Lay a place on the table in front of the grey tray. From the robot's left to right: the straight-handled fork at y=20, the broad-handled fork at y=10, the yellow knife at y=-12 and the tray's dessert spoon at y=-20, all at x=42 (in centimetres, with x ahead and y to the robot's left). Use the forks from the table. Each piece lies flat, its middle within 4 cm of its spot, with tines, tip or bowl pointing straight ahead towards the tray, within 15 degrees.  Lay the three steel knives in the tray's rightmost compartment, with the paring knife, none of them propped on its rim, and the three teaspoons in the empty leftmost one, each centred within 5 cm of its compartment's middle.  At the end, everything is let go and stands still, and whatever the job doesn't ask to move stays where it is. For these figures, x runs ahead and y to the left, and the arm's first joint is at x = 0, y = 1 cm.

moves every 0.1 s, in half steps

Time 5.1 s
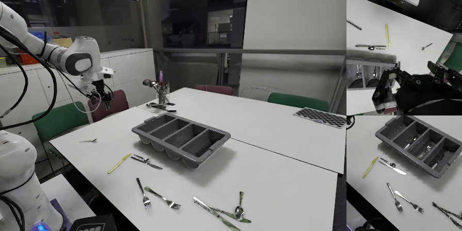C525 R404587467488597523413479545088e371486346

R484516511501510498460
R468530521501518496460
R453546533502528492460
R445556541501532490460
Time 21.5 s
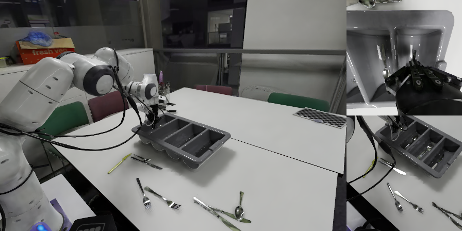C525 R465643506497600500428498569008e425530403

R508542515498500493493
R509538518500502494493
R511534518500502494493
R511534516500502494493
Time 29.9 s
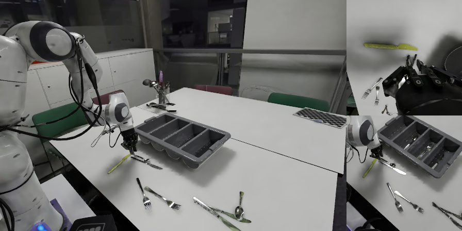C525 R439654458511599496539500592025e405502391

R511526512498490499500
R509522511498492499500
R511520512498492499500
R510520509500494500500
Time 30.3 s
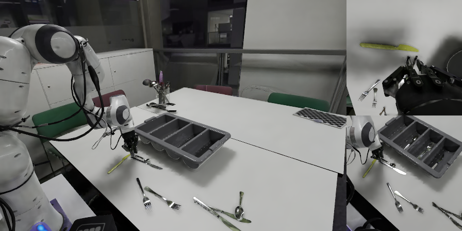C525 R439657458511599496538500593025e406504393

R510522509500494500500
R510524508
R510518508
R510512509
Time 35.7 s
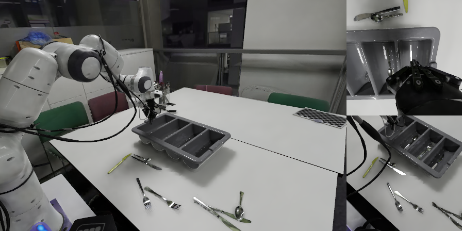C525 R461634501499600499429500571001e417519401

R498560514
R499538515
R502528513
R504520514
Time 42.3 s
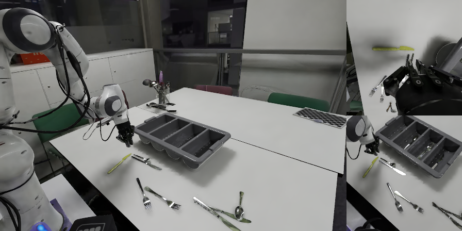C525 R435642459511599501545494589020e395495384

R505510518
R504510520
R504510520
R505510518
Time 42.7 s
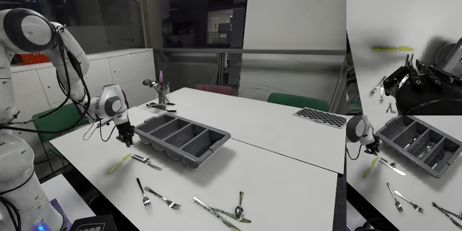C525 R435643459511599502545493589020e395496384

R506508515
R506504513
R505502510
R503500505
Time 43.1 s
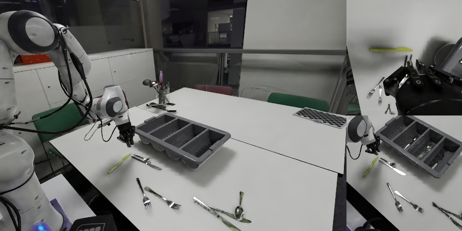C525 R435644461511599503545493589020e396497386

hold
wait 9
R505514497501508504500
R512532495504516508500
R516552495505524512500
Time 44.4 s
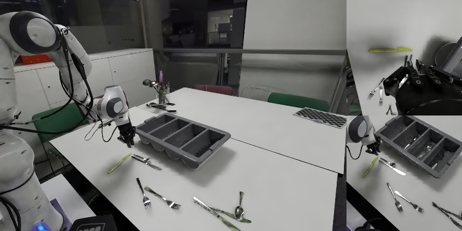C525 R436645460509600503548493588020e397497387

R521562499508526513500
R522564503509524511500
R516558509508518509500
R510548514506510506500
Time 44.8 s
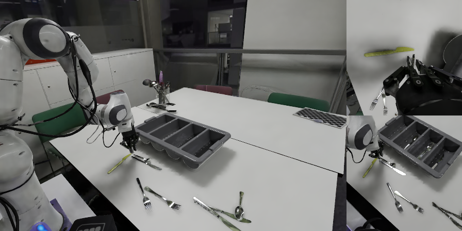C525 R438653459506600504557494582020e401501391

R506538515505506504500
R504530514505504504500
R505526512505504504500
R505526512503504503500
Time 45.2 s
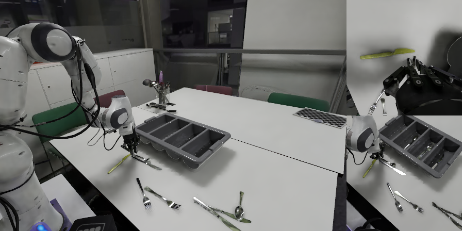C525 R438657459505600504557494582020e403504393

R505520512504504501500
R505520510504504501500
R505520510504504501500
R505516510
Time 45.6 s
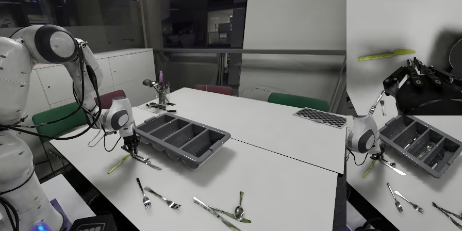C525 R438659459504600504558494582020e404505394

R505512510
R506510508
R506508508
R504508508
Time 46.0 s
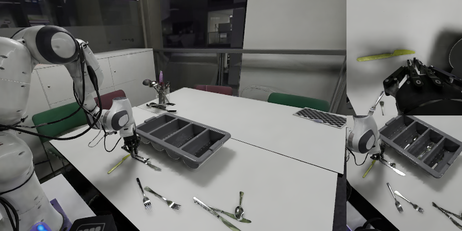C525 R438659460505600505558494581020e404505395

R504508506
R503508505
R501508503
R500508500
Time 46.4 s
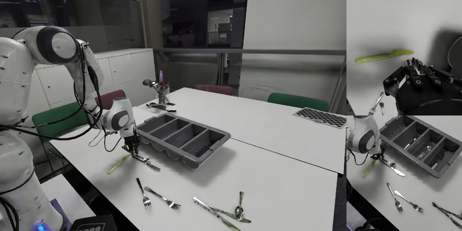C525 R439660461505600506559493580020e405505395

R500508500
R500508500
R500508500
R498508499
R499508497
R499508497
R499508497
R497508495500498500519
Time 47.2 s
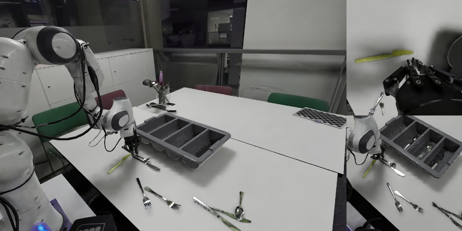C525 R439660461505600506559493580021e405506395

R494508492500498500519
R492508487499498502517
R486508479497498501507
R483508475
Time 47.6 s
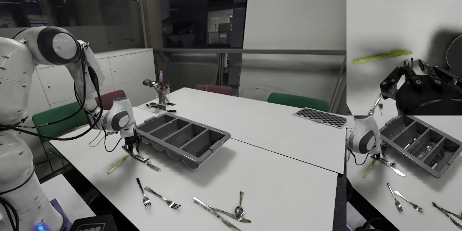C525 R439660462505600507560491580039e405506395

R481508473
R481506473
R481504473
R481490473
R481476473
R481476473
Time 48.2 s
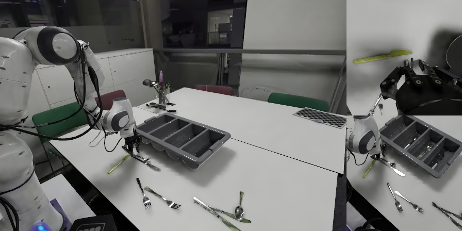C525 R439660461505600507560491580039e405506395

R481476473
R483476475
R484476478
R487476481
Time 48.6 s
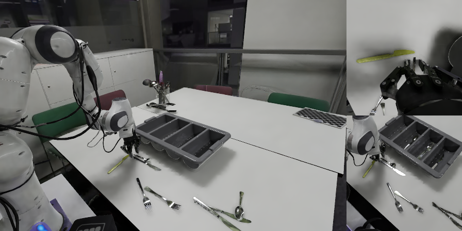C525 R438659459505600506560492580039e404505394

R491478489
R496484494
R498492499
hold
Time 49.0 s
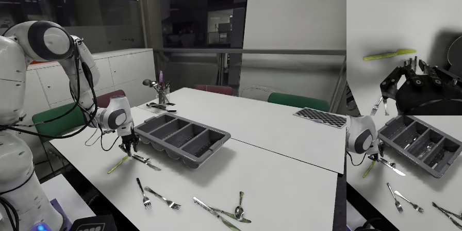C525 R437656458504600506559493581039e402502392

R501504503
R503506503
R503506503
R503506503
R503506503
R503506503
R503506503
R503506503
R503504505
R504502506
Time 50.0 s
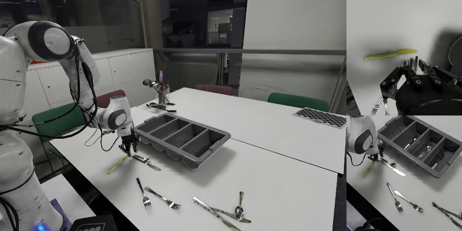C525 R437656458504600505559493581039e402502392

R504502506
R504500506
R503500503
hold
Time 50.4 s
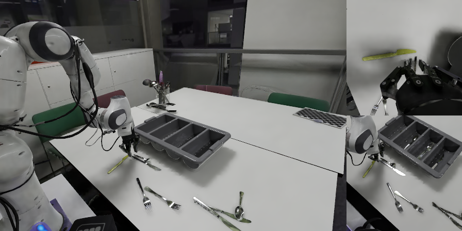C525 R437656458504600506559493581039e403503392

hold
hold
hold
R496500507506500508488
R493500515511500516488
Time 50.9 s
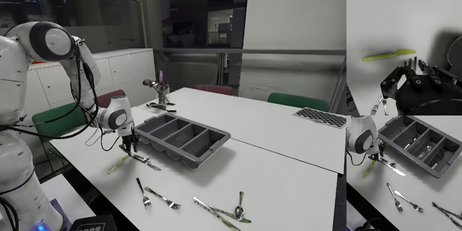C525 R436656459502600507559493580032e404503392

R488500523517502525490
R489498526521502526500
R493500523518502523500
R493502521515500518500
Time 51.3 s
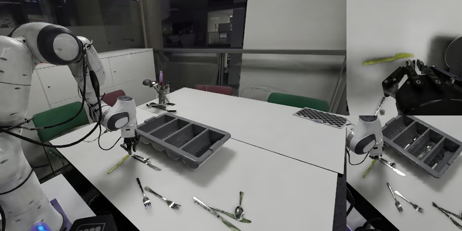C525 R435656461490598515561494579027e411504388

R491506520514500515500
R490512518510500509500
R491516514506500506500
R494518511
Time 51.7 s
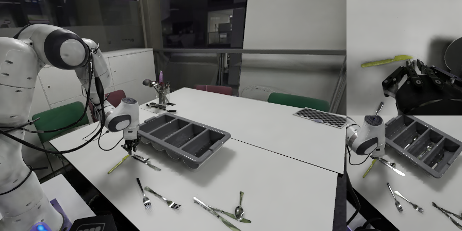C525 R434657463485597519561494579027e416506386

R495516509
R498512508
R498506506
R498502506
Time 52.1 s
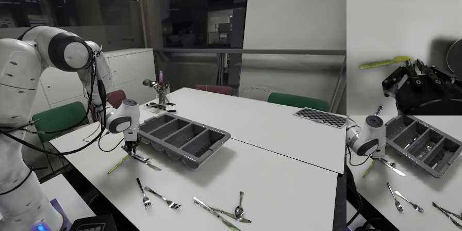C525 R434659463484597519561494579027e417507387

R499500504
R499500504
R499500504
hold
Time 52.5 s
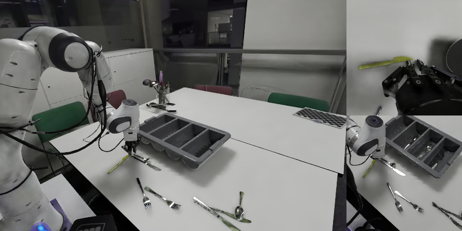C525 R434659464485597520561494579027e417507387

hold
hold
hold
hold
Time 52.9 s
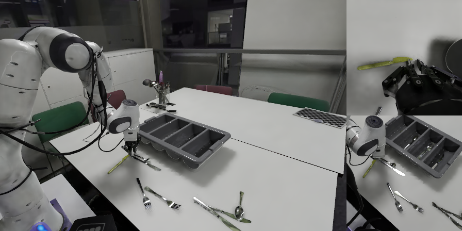C525 R434659464485597520561493579027e418507387

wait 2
R504500493497500497500
R510502489496500494500
R516502484491500489500
R521502482489500484500
R515498486490500486500
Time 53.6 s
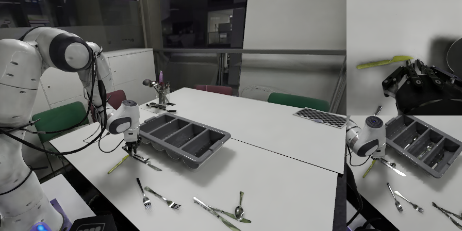C525 R435660463486597519561493579027e417508388

R500500500500500500500
R500500500
hold
hold
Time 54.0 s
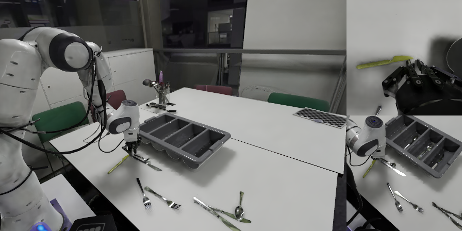C525 R435660463486597519561493579027e417508388

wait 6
R503498499
R506496496
R511496493497500497500
R514496490496500494500
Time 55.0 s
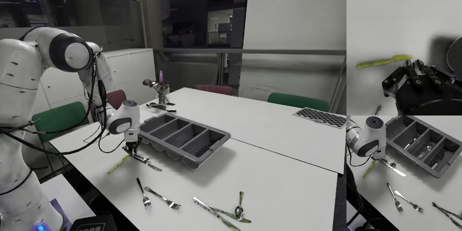C525 R435660463486597519561493579027e417508388

R517496487494500492500
R520496485491500489500
R520498483484500478500
R521498482476500471500
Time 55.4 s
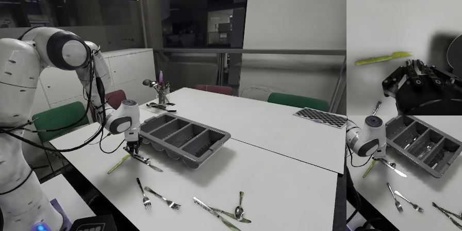C525 R438660462491598516560493580027e414507390

R516500484476502471500
R511500487479502474500
R509502486485504482500
R509504486490504491500
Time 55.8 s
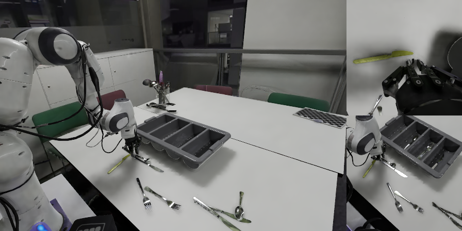C525 R439660461502600508559492581027e405506396

R509504486493504496500
R509504486495504496500
R508504488495502496500
R506504489495502496500
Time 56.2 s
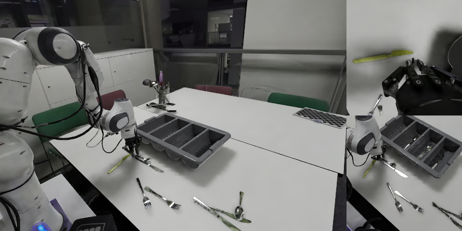C525 R439660461503600508559492580027e404506396

R506504489494502498500
R503504490494502498500
R502504492
R502504492
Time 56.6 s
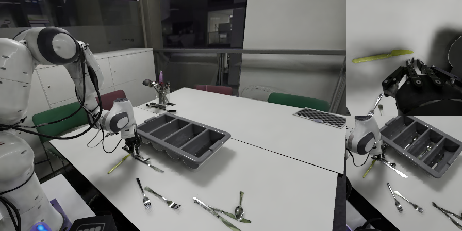C525 R440660461504600507559492580027e404506396

R501504492
R501504492
R501504492
R501504492
R501504492
R501504492
R501504492
R501504492496502501474
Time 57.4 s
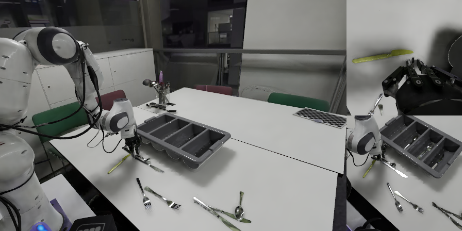C525 R440660461504600507559492580026e403506397

R501504492496502501474
R502504492496500501476
R499498496498500499487
R499496497498500499493
